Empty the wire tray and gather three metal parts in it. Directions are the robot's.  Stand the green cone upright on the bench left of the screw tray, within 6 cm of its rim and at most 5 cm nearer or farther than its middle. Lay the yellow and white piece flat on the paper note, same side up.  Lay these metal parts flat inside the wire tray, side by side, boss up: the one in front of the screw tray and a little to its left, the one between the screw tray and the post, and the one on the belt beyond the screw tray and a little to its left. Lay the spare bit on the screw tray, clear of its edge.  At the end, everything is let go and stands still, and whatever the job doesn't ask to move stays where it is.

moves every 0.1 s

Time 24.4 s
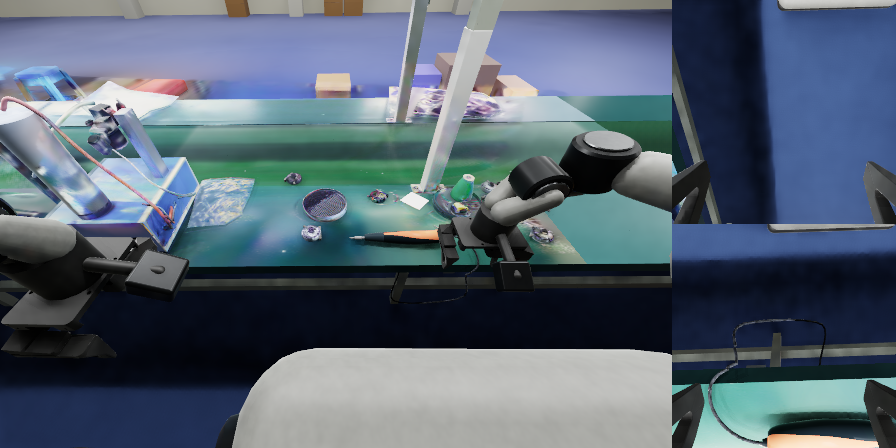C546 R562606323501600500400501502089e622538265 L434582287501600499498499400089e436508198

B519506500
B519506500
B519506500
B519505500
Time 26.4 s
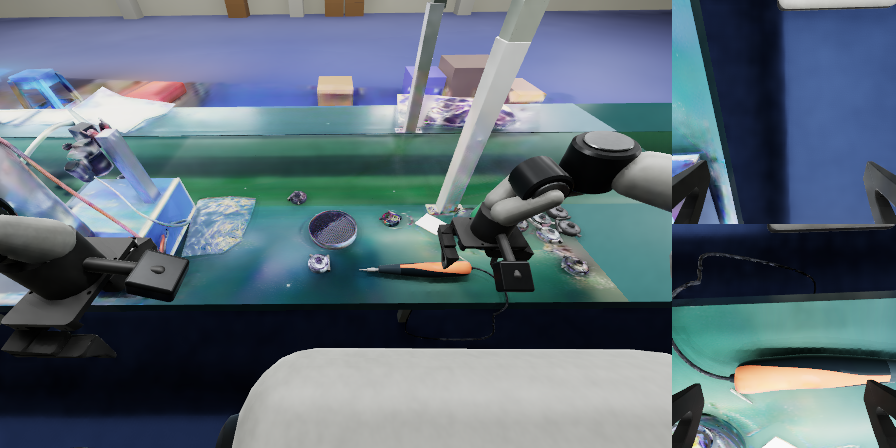C546 R562604324501600500400501501089e621537266 L433581286501600499499499400089e436507198

B518505500
B519506500
B519506500
B519506500
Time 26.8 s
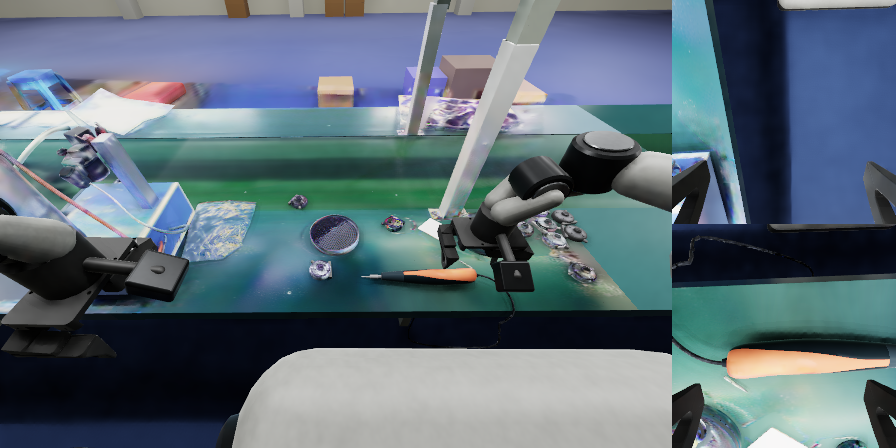C546 R560605325501600500400501503089e618538266 L431582290501600499497499400089e432507202

B519506500
B519506500
B519505500
B519505500
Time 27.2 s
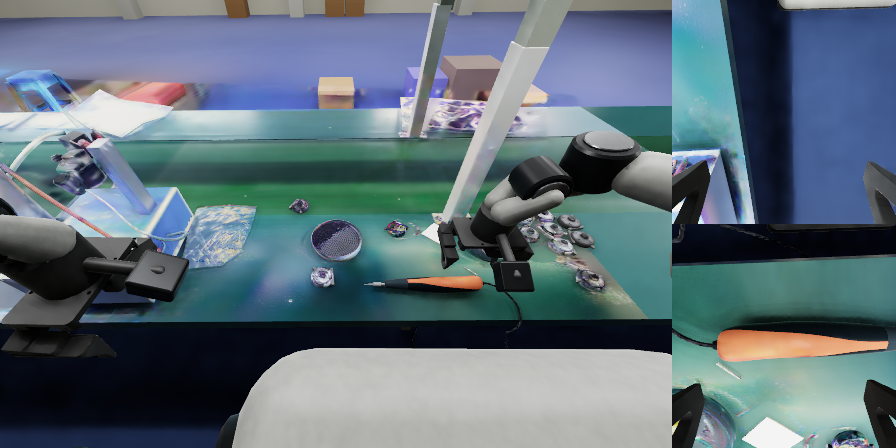C546 R566608324501600500400501502089e625541266 L437585288501600499498499400089e439510200

B519505500
B519506500
B519506500
B519506500
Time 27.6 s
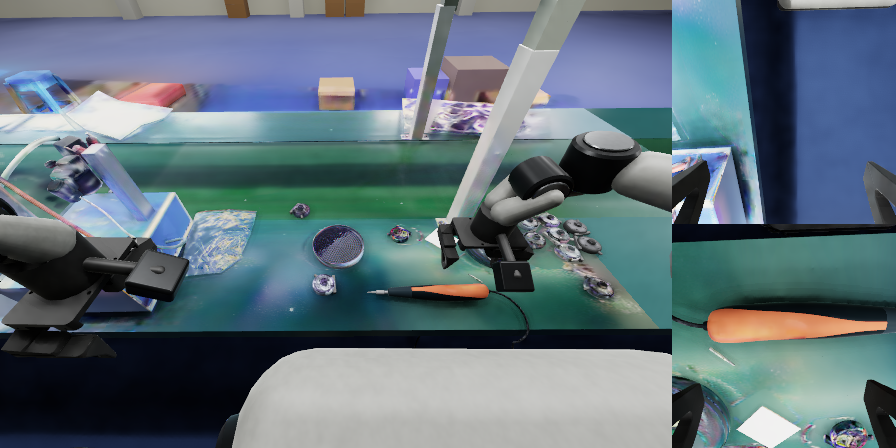C547 R561605319501600500400501502089e620537261 L432582283501600499498499400089e434507195

B519506500
B519505500
B519505500
B519505500
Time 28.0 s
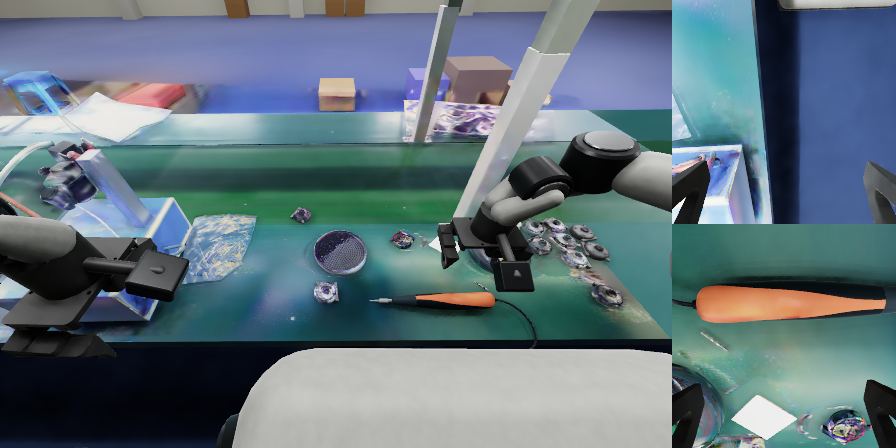C546 R564608324501600500400501503089e623541265 L435585288501600499497499400089e436510200

B519506500
B519506500
B519506500
B519506500
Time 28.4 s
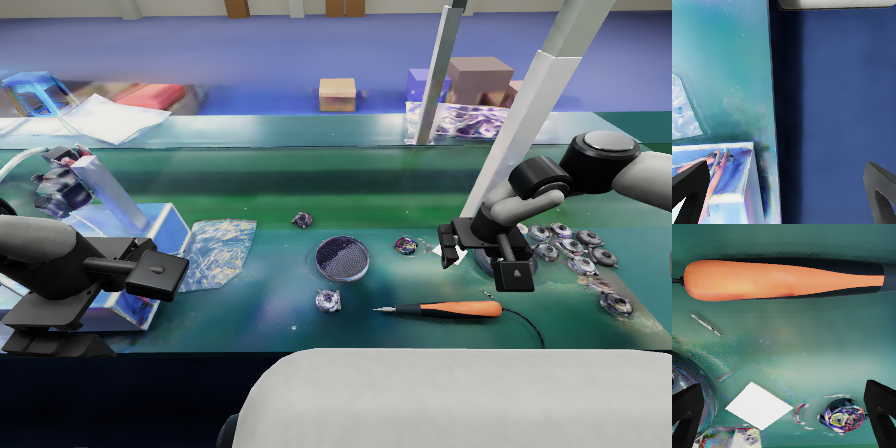C546 R563605321501600500400501502089e622538263 L434582285501600499499499400089e436508196

B519506500
B519506500
B519505500
B519505500
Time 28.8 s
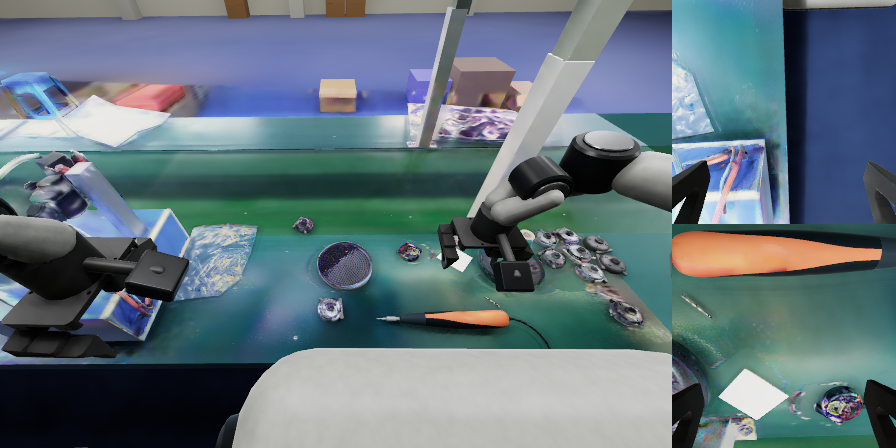C546 R564605321501600500400501503089e622538263 L435582286501600499498499400089e436508198

B519505500
B519506500
B519506500
B519506500
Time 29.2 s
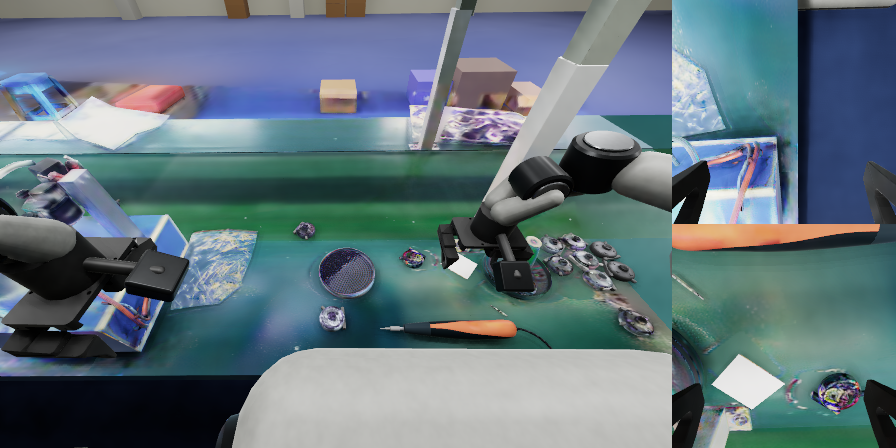C546 R563606321501600500400501503089e622538262 L434582287501600499497499400089e435508199

B519506500
B519505500
B519505500
B519505500
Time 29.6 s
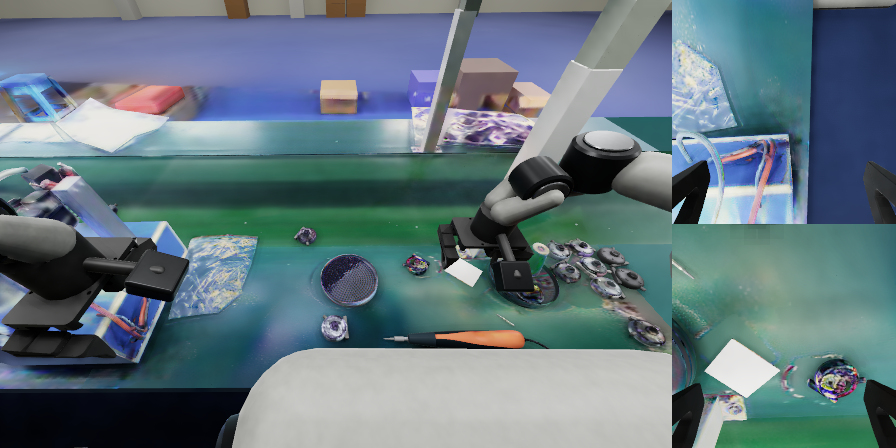C546 R564605325501600500400501503089e623538266 L435582289501600499497499400089e436507201

B519506500
B519506500
B519506500
B519506500
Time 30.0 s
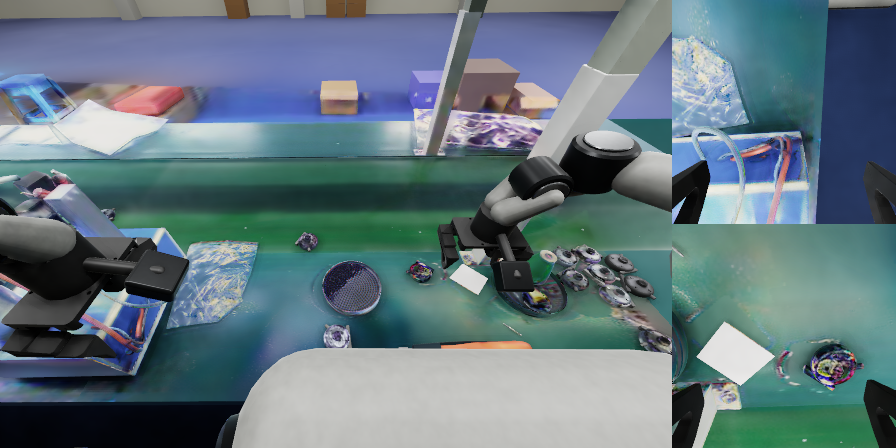C546 R562603323501600500400501502089e621536265 L433580287501600499498499400089e435505199

B519505500
B519505500
B519505500
B519506500
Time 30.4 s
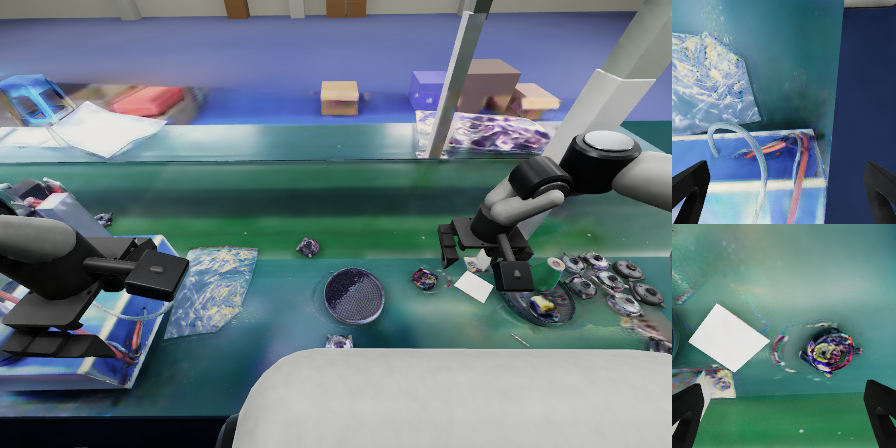C546 R563604321501600500400501503089e621537262 L434581286501600499497499400089e434507198

B519506500
B519506500
B514504500
B509503500
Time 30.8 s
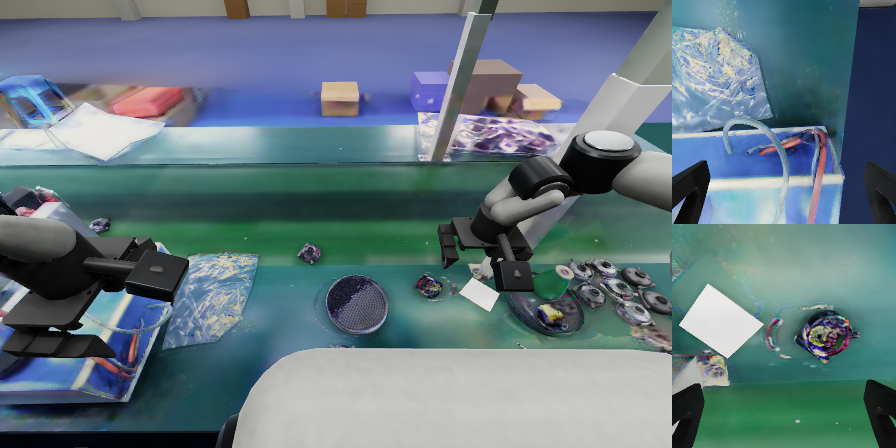C546 R564608320501600500400501502089e623540261 L435584284501600499498499400089e436510196

hold
hold
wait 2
R501501500e500497499
R504502498501500499500e500490498
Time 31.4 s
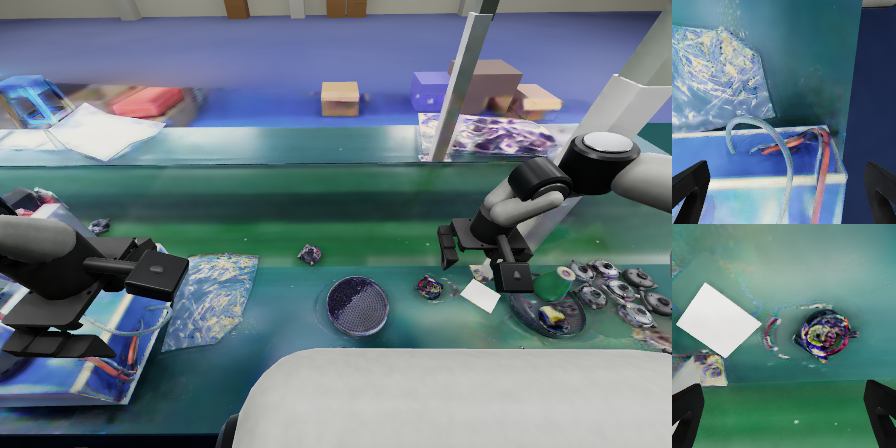C547 R561605319501600500400501503089e619536260 L432581286501600499496499400089e432507198

R509504496502499498500e499479494
R516502496504499497500e498468490
R520500494505500497500e497463484
R526499491506500497500e496459478
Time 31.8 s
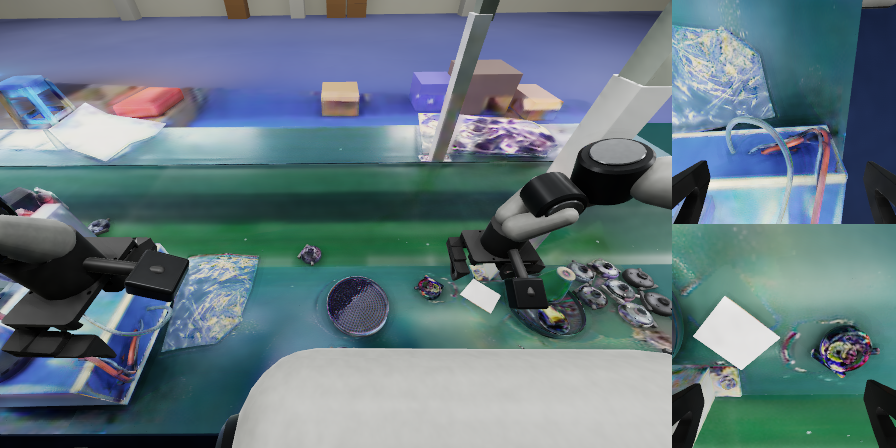C547 R567608315503600503400503502089e618525256 L432581286501600499496499400089e432507198

R528498487506500498500e493459473
R527495484506500500500e491461469
R525492485507501501500e490465466
R523491485507501501500e489471466
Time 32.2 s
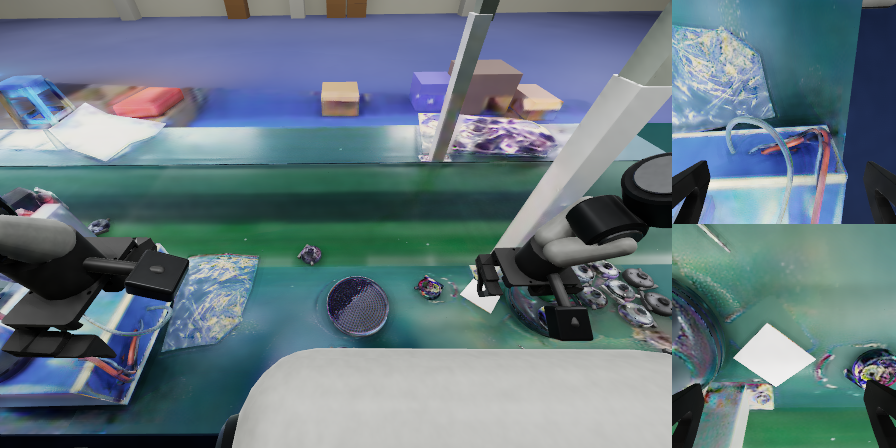C547 R575608308503600508400502501089e615512246 L432581286501600499496499400089e432507198

R518492485505500501500e490478469
R511493487504500502500e492484476
R506495493503500502500e494490484
R503497497e497496492
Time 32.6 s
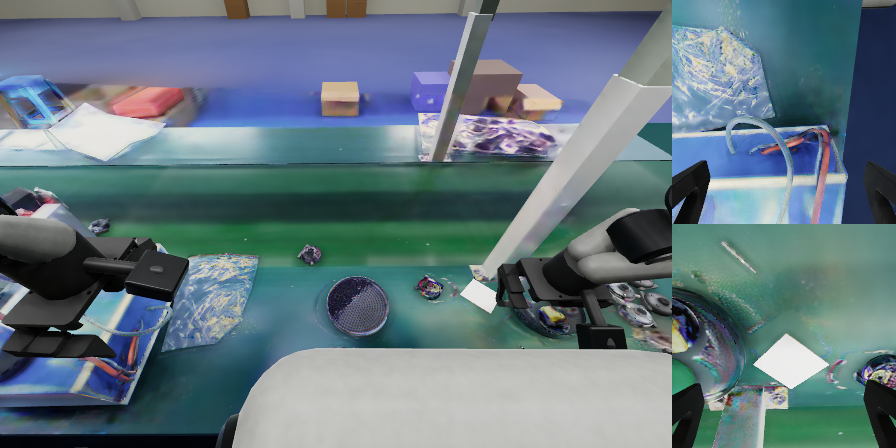C547 R580606302500599513400500501089e612506237 L432581286501600499496499400089e432507198

hold
R500498502
hold
hold
hold
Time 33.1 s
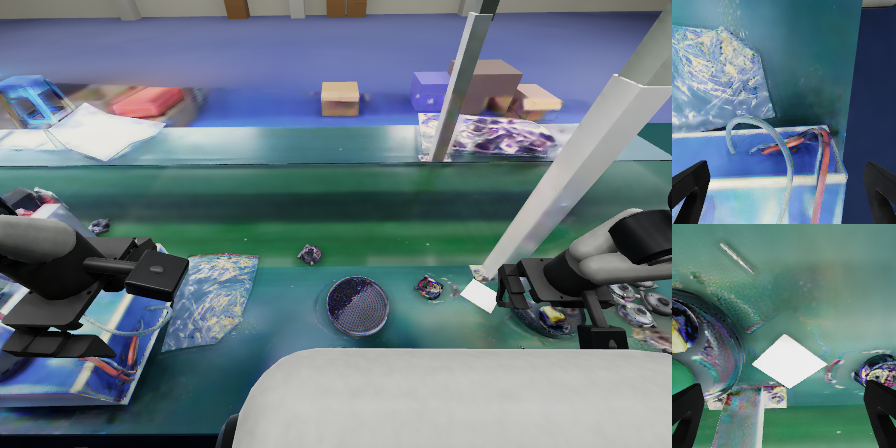C547 R580605302500599514400500501089e612506236 L432581286501600499496499400089e432507198

hold
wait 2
R506503502e500501500
R522508506501501500500e500502501
R541514509502501500500e501503501
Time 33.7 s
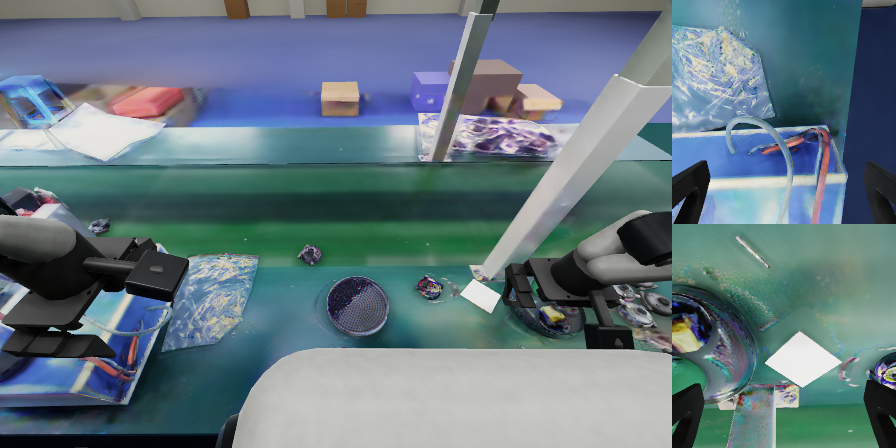C547 R584607303500599514400499502089e612506236 L432581286501600499496499400089e432507198

R553518506e501504502
R556517500e501505503
R548513495498499499500e500504502
R530508495e500503502
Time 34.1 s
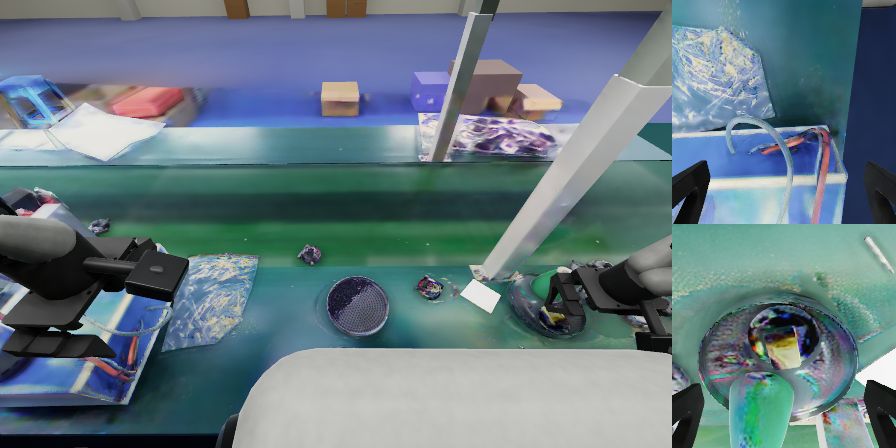C547 R608614302501599515400501504089e612507236 L432581286501600499496499400089e432507198

R509502499e500502502
R498499501
R496500500
R497501498
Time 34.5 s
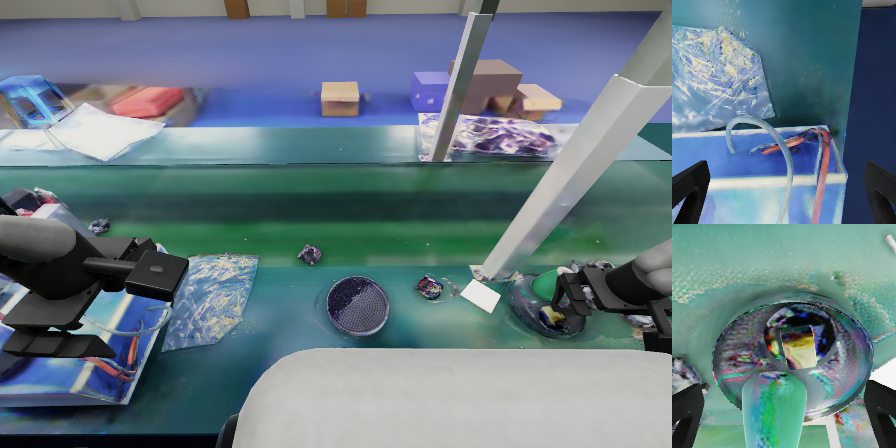C547 R609614303501599515400501503089e612507236 L432581286501600499496499400089e432507198

R497501498
R497501498
R498501498
hold
hold
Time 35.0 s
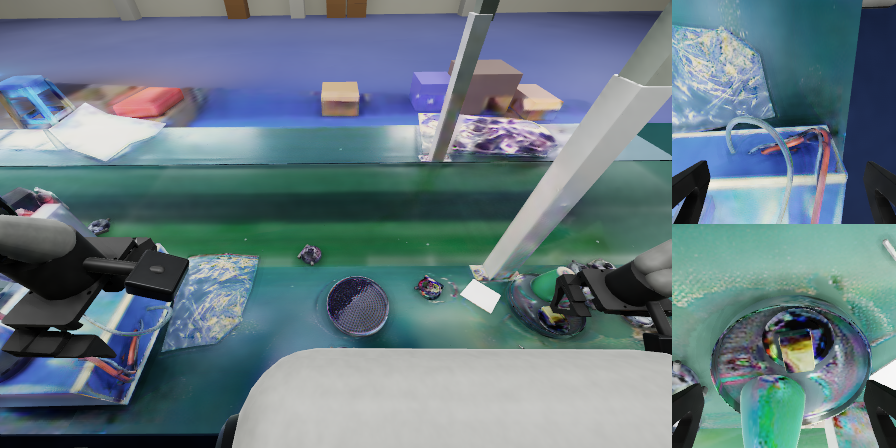C547 R609614302501599514400501503089e612508237 L432581286501600499496499400089e432507198

hold
hold
R499504501499498500460
R497507502498495500460
R496509504497495500466
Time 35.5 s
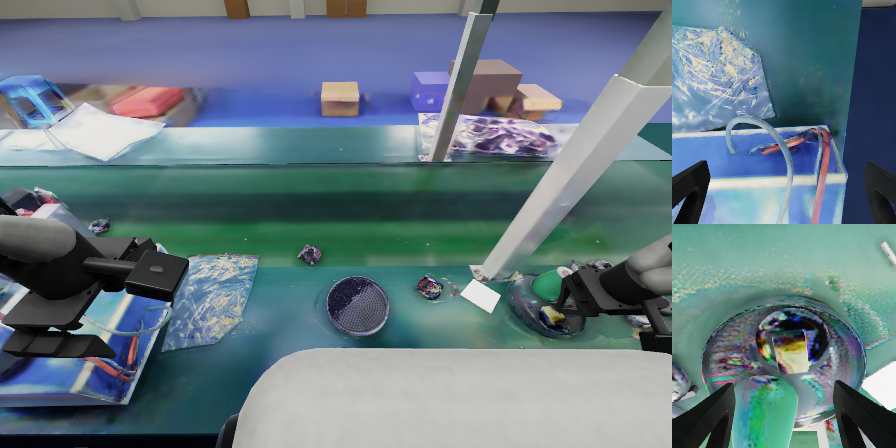C547 R608615303500599513400501499054e612508238 L432581286501600499496499400089e432507198

R498509502497496500487
R499509503498496500500
R499508503498496500500
R499508503498496500500
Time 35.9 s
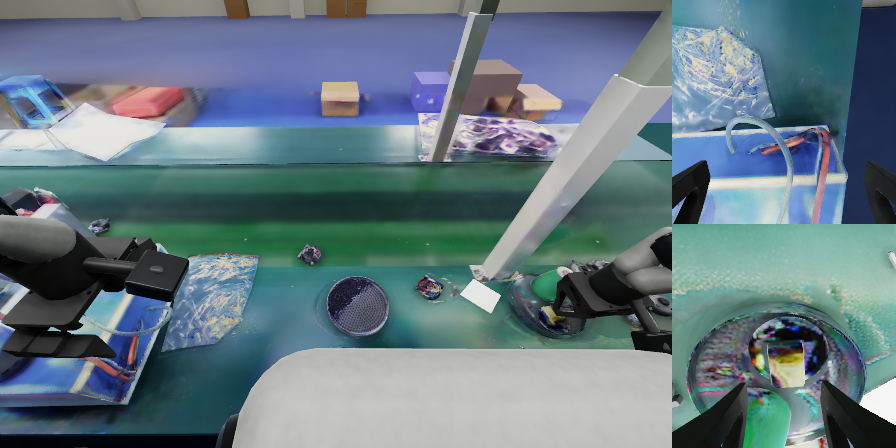C547 R607619303500600509400500492040e613511242 L432581286501600499496499400089e432507198

R498508503498496500500
R499506502499497500500
R500505501499498500500
R501505501
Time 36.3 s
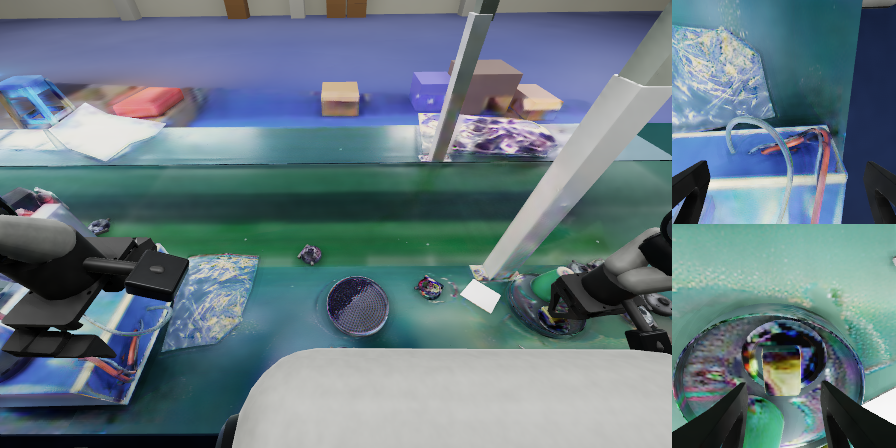C547 R606621304499600507401500488040e614513245 L432581286501600499496499400089e432507198

R501506501499499500500
R501506502499498500500
R501506502
R500505501499499500500
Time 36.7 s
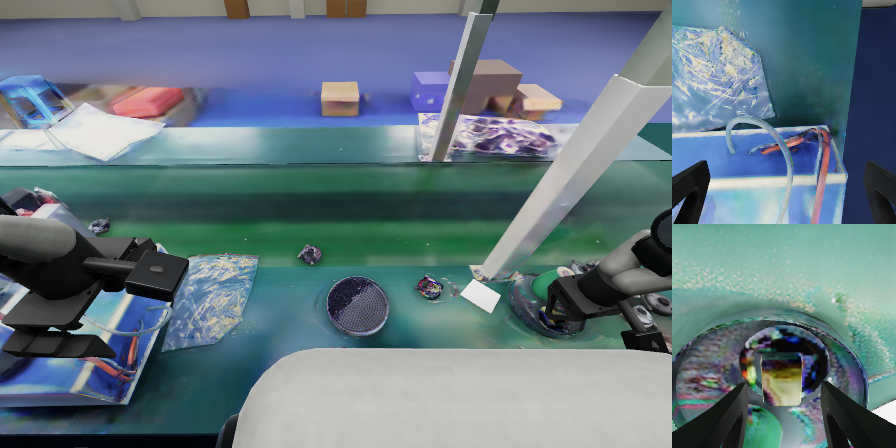C547 R606623304499600506401500485040e614514246 L432581286501600499496499400089e432507198

R500505501
R501505501
R502505502
R502506502
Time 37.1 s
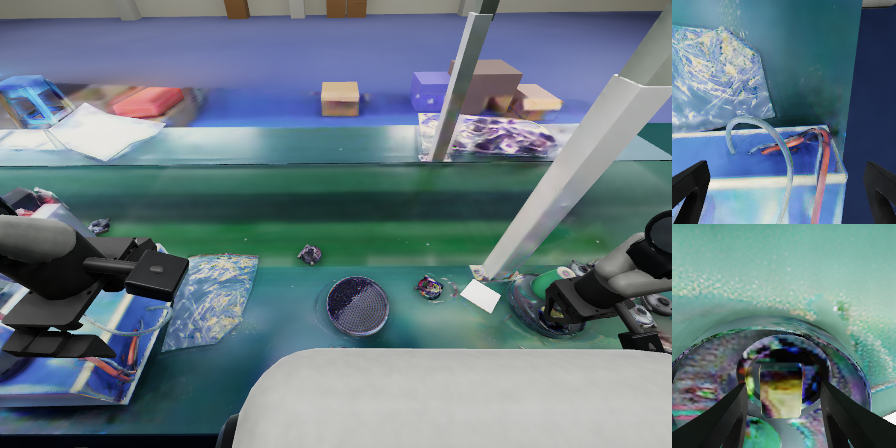C547 R606625303499600504401500485040e615515247 L432581286501600499496499400089e432507198

R501506502
R500506503
R501504503
R501502503
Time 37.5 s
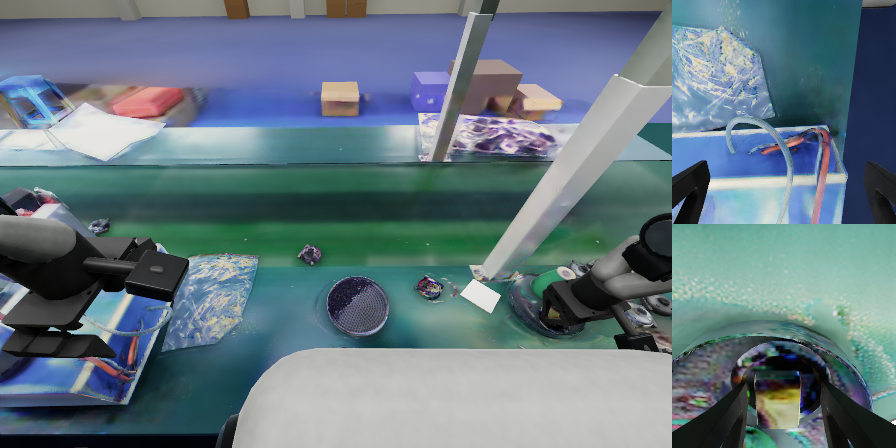C547 R606627303499600504401499485040e615516248 L432581286501600499496499400089e432507198

R502501502
R502501502
R502501503
R502501503
R502501502
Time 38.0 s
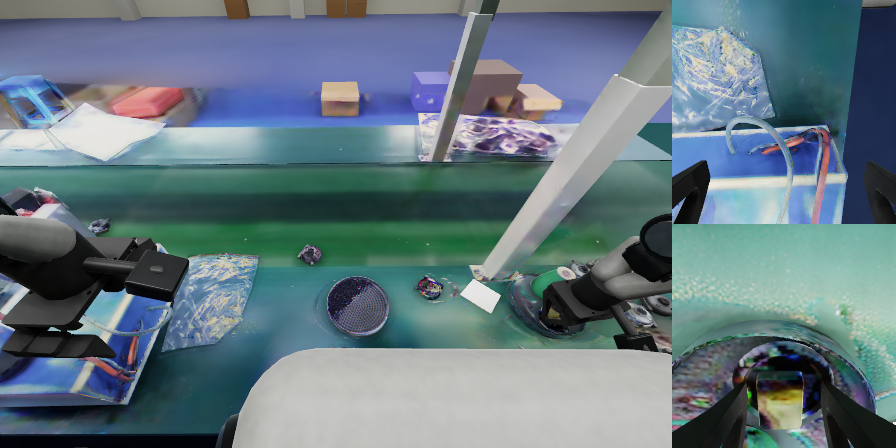C547 R606627304499600505401500485040e615516248 L432581286501600499496499400089e432507198

hold
hold
hold
hold
hold
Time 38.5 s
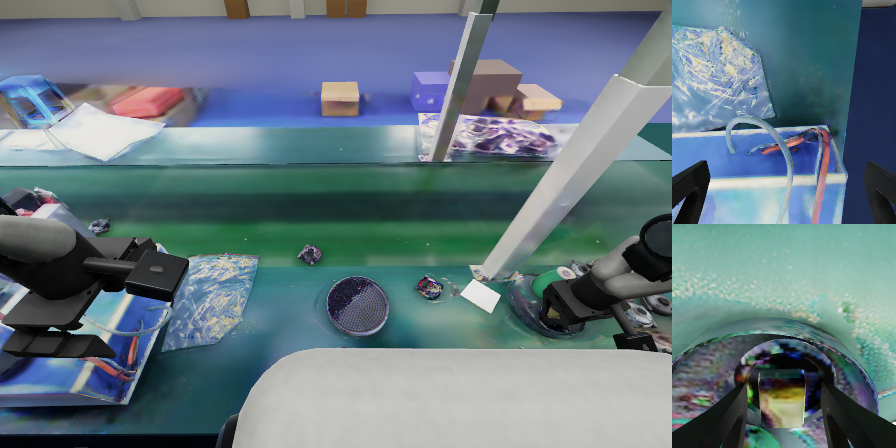C547 R606627304499600505401500485040e615516248 L432581286501600499496499400089e432507198

R500500500500499500460
R500500500500499500460
R500500500500500500474
R499500499500500500477
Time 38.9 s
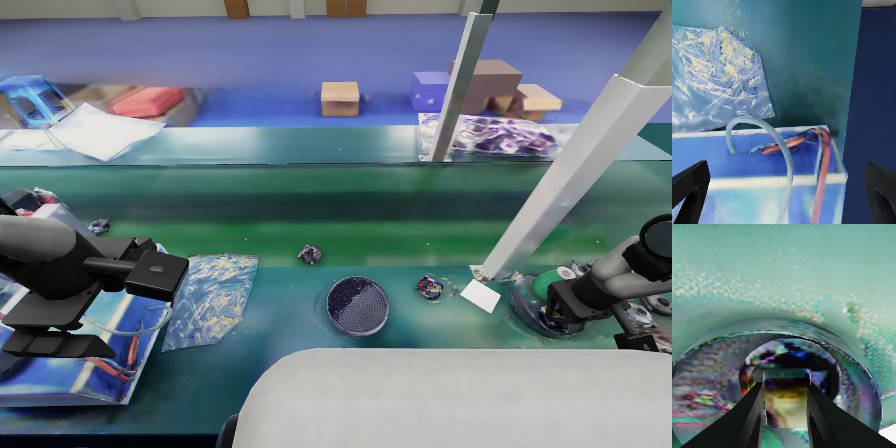C547 R607627304500600505401500485023e615516248 L432581286501600499496499400089e432507198

R499500499500500500477
R499500500500500500477
R498488500
R497477500
R486470506
R479466514
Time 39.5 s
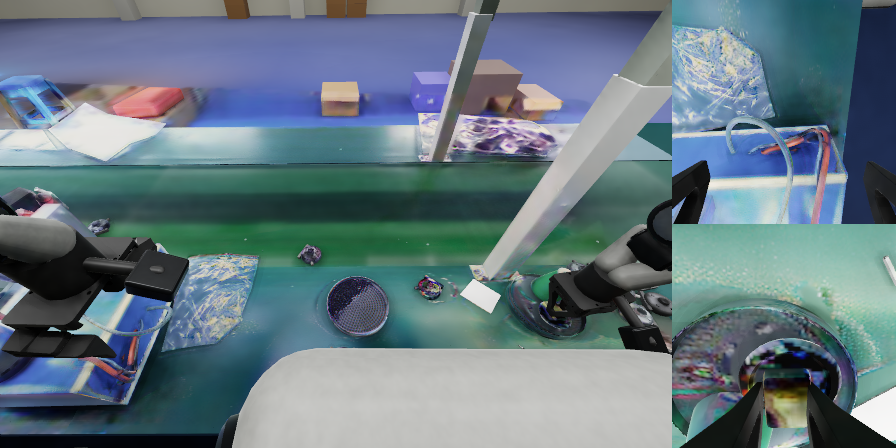C547 R603620305499600504401500486023e614514247 L432581286501600499496499400089e432507198

R483479510
R493492504
hold
R501500498
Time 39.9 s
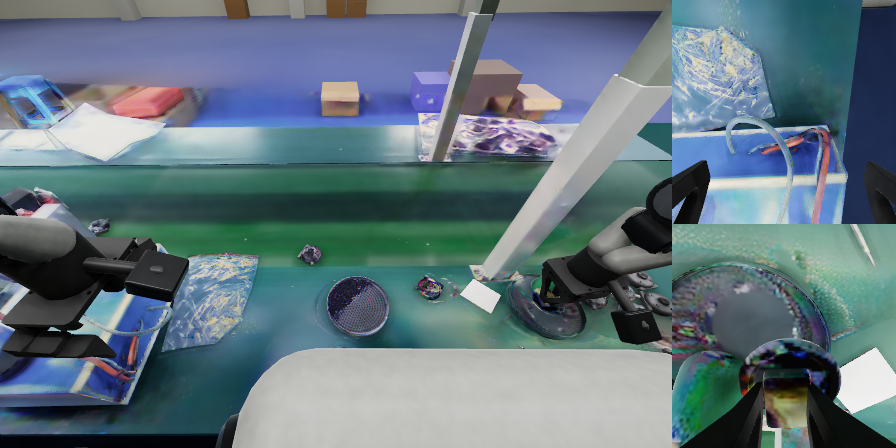C547 R600615308499600506401500485023e614512246 L432581286501600499496499400089e432507198

R500500498
R500499498
R500499498
hold
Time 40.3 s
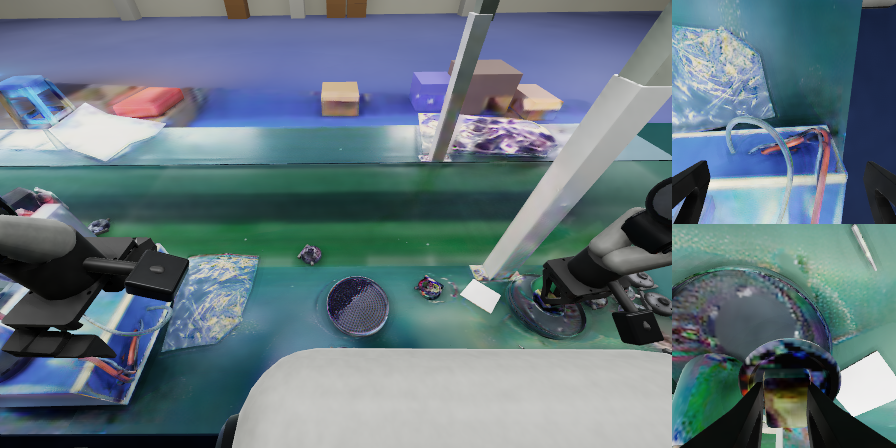C547 R600616308500600505401500485023e614512247 L432581286501600499496499400089e432507198

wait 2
R493501502500501501490e500501504
R475503509e499503511
R454504515501500502490e496505521
R444503518e494504525
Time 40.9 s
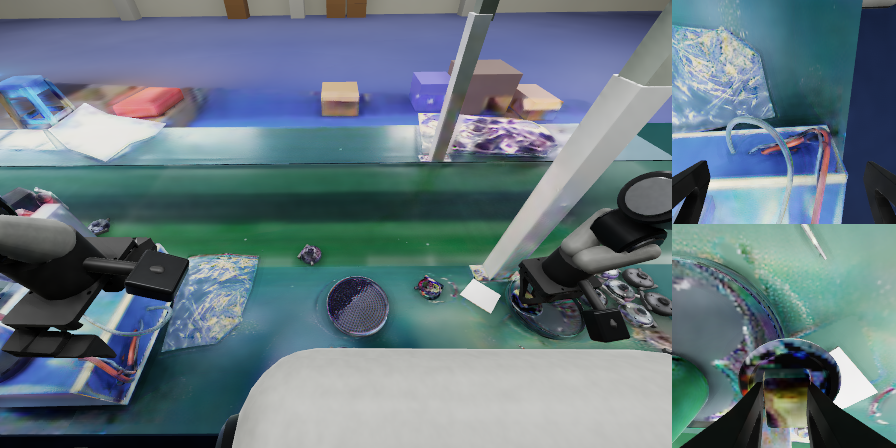C547 R591617309498600503401499486023e613514250 L432581286501600499496499400089e432507198

R452500515502499499490e492501524
R470498510e493499517
R489498507e496499508
R500498506
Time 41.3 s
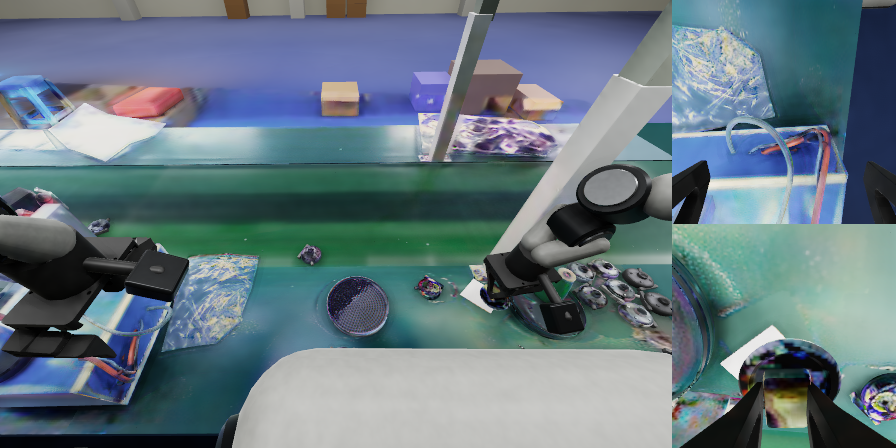C547 R577617312498600504401499484023e611514257 L432581286501600499496499400089e432507198

R503499504
R501500503
R501500502
hold
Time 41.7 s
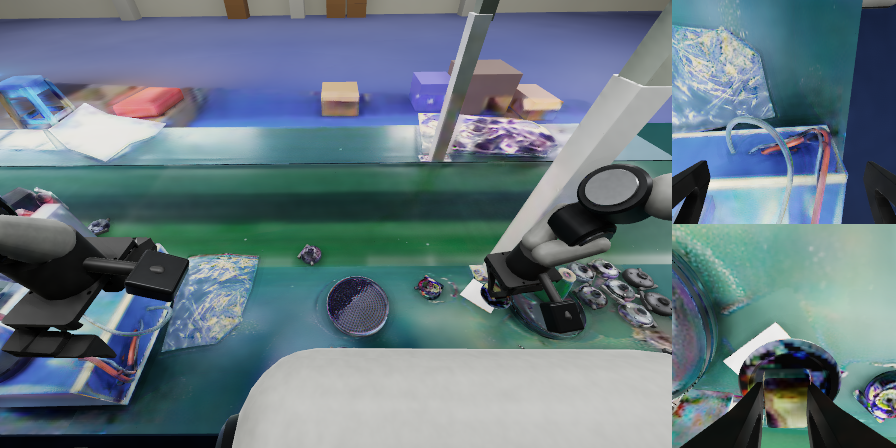C547 R577617313499600505401499485023e611514257 L432581286501600499496499400089e432507198

hold
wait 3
R501502504
R501505507
R500506509
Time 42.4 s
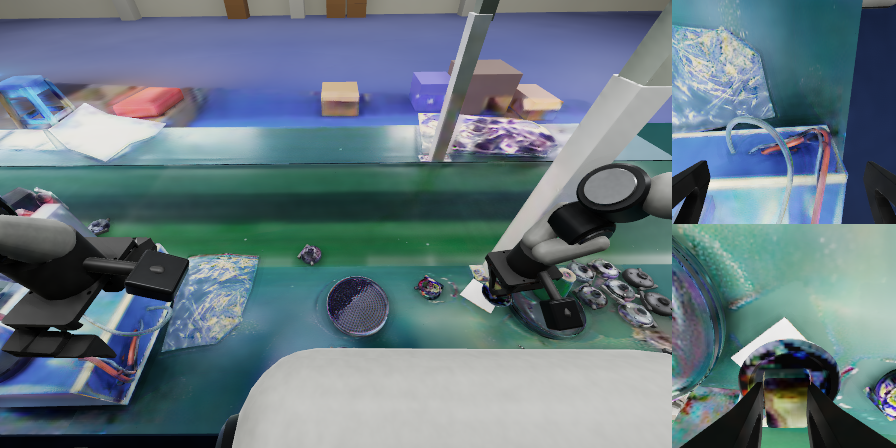C547 R579618314500600505401501486023e611514258 L432581286501600499496499400089e432507198

R497505506
R497505506
R498506507
R498506509
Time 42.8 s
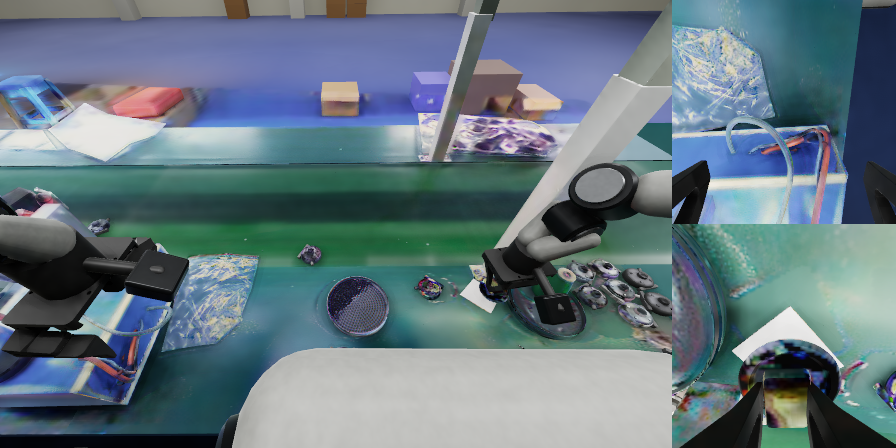C547 R579620317500600506401501486023e611515261 L432581286501600499496499400089e432507198

R497506506
R497506505
R497507506
R497507506
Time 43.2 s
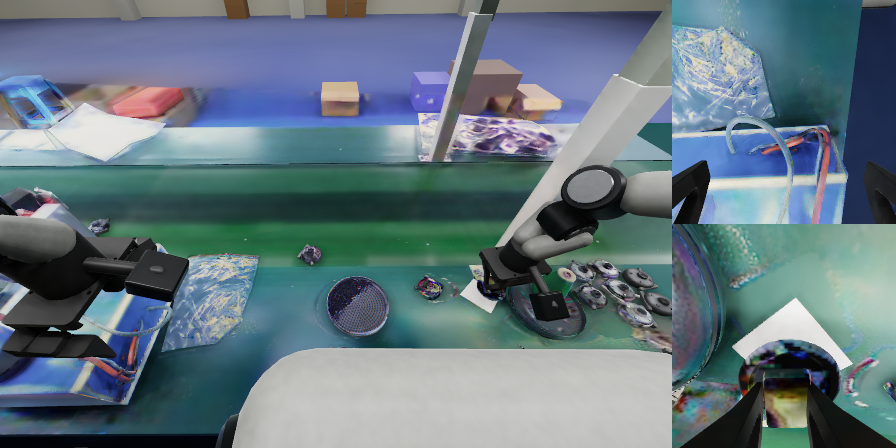C547 R580622319501600505401501486023e611517263 L432581286501600499496499400089e432507198

R496506505
R496505504
R497505504
R497506504
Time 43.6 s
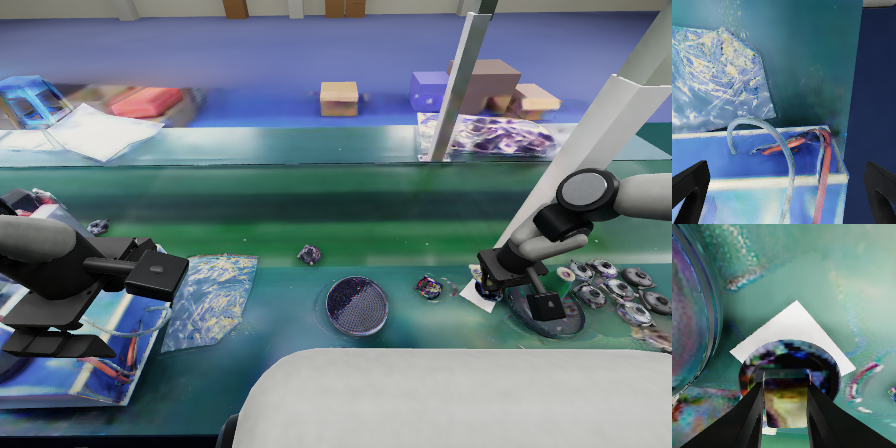C547 R580624320500600505401501486023e610518264 L432581286501600499496499400089e432507198

R497506504
R497506504
R497506504
R497506504
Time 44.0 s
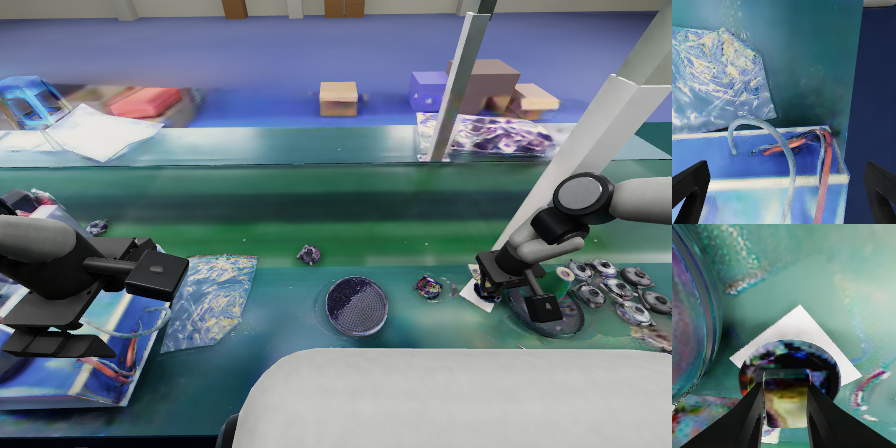C547 R580626320500600505401501486023e610519265 L432581286501600499496499400089e432507198

R497506504
R497506504
R500500500500500500490 B500500500
hold
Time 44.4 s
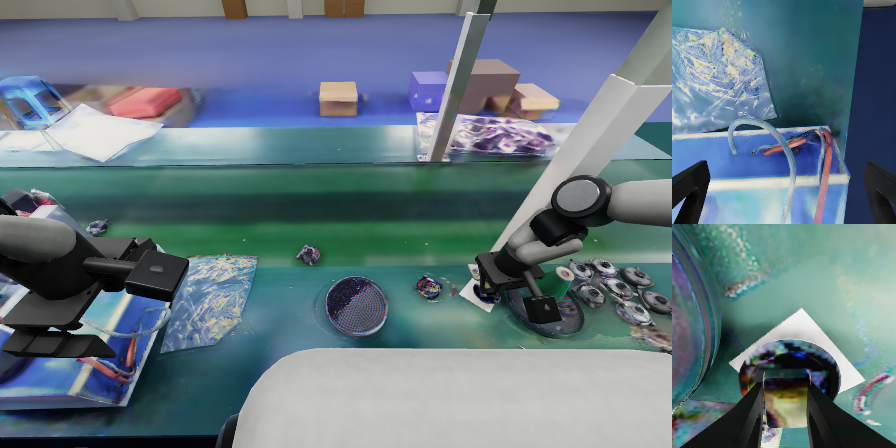C547 R580627320500600504401501486023e610520265 L432581286501600499496499400089e432507198

R499497501
R498496501
R498497500
R498499499
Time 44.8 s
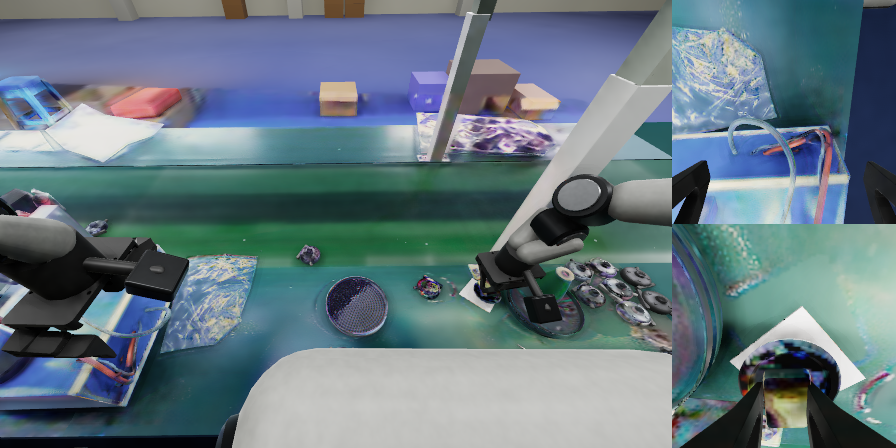C547 R580626320500600505401501486023e610519265 L432581286501600499496499400089e432507198

R498499499
R497499499500507500490
R496499498501514501490
R497500500502517501490
R498502497501517500490
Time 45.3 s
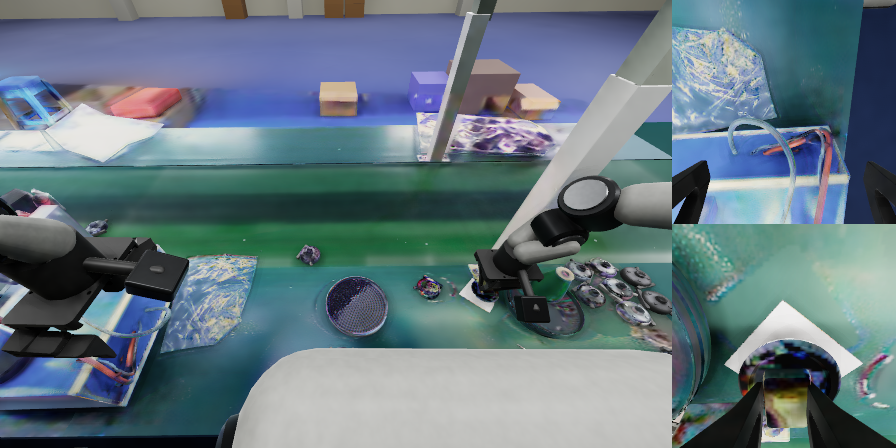C547 R579626320501600507400501505023e611519264 L432581286501600499496499400089e432507198

R498503499501517500490
R497503498500517501490
R499503499500517501490
R499504497500517501490
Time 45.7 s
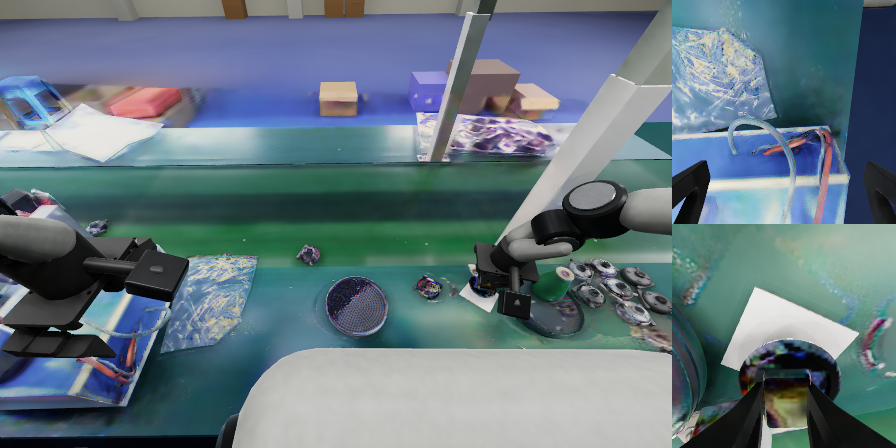C547 R579625322503600509405500530023e611518262 L432581286501600499496499400089e432507198

R499507495500510501490
R499508495
R498507497
R498505498
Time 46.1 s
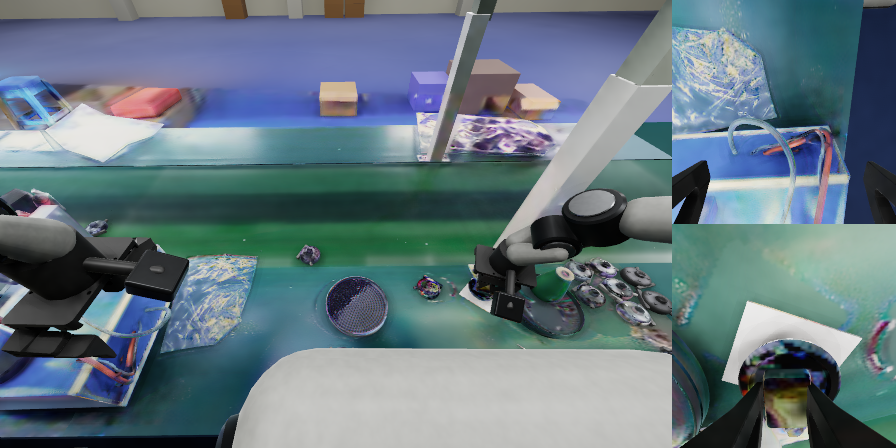C547 R579627321503600508407500536023e612519261 L432581286501600499496499400089e432507198

R499504498
R499503498
R498502498
R498502498
R498502498
R499502499
hold
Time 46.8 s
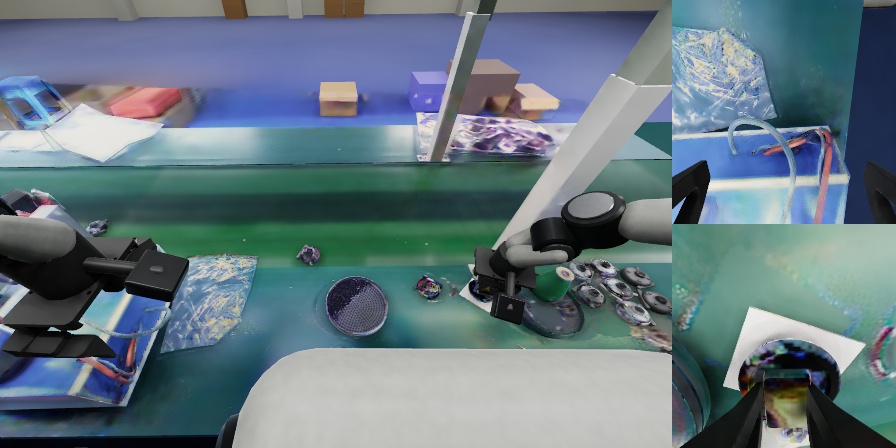C547 R579628321503600508407500536023e612519262 L432581286501600499496499400089e432507198

hold
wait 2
R499500500500500500523
R499500500500500500523
R500500500500500500520
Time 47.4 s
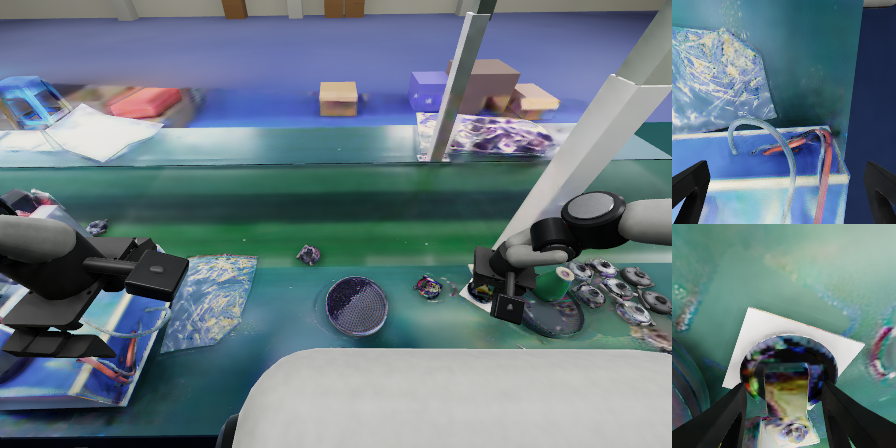C547 R579628321503600508407500536043e612519261 L432581286501600499496499400089e432507198

hold
hold
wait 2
R502490499
R505479498
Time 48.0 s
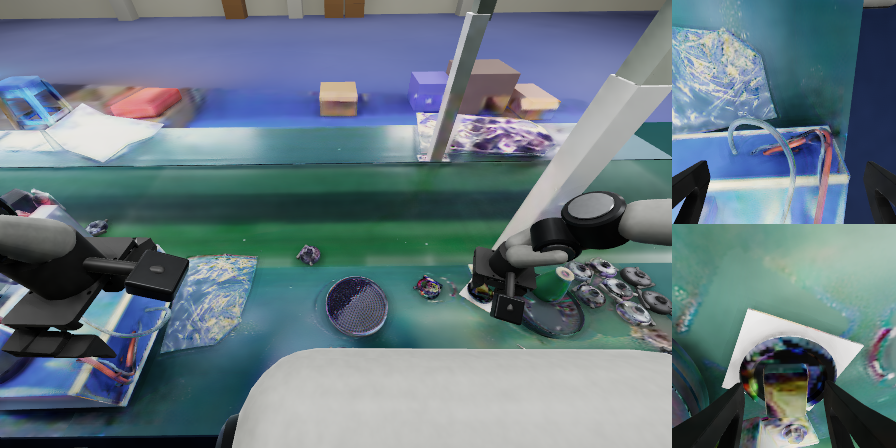C547 R579628321503600508407499536044e612519261 L432581286501600499496499400089e432507198

R514469494502493500500
R525463494505488498500
R530462494506485498500
R529463492506484499500
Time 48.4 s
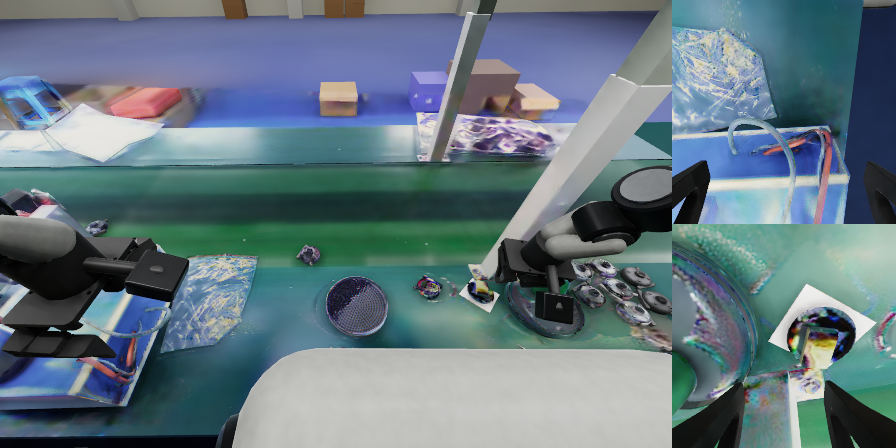C547 R587614317501599514402499517044e612511250 L432581286501600499496499400089e432507198

R529463492506484499500
R529463492506485499500
R528463492507485499500
R527462493507485499500
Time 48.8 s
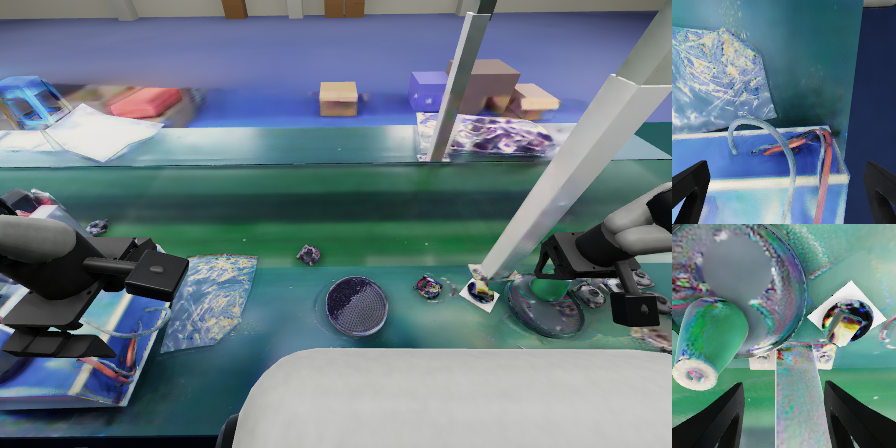C547 R597601313497598521400499494044e610506238 L432581286501600499496499400089e432507198

R517476495504492499500
R507489499
R500497499
hold
